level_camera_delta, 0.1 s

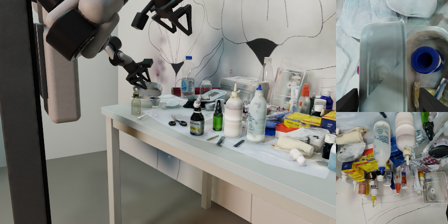R 35 32 990, 51 82 27, -44 -3 90, 89. L -96 297 1565, 62 75 23, -29 50 -82, 48. Camera 401, 0 27 96, 100 -1 0

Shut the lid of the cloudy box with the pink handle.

L494501491496500502501
